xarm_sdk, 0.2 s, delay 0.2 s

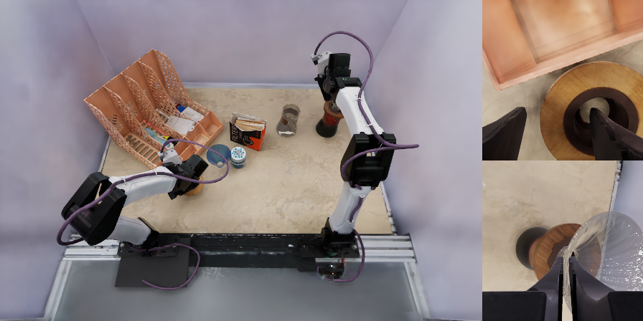R 525 -340 216, 73 -17 -66, 18 -88 43, 5. L 218 220 31, 48 33 -81, 56 -83 -1, 59. Camera -187 4 955, 49 -1 -87, 0 -100 1
right.set_servo_cartesian([524.9, -339.6, 216.5, 147.1, -38.1, 33.5])
right.set_gripper_position(50)
left.set_servo_cartesian([217.9, 220.0, 31.3, -179.2, -35.8, 33.6])
left.set_gripper_position(554)

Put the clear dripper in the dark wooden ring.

right.set_servo_cartesian([521.0, -340.1, 200.6, 149.0, -35.6, 31.7])
right.set_gripper_position(0)
left.set_gripper_position(557)
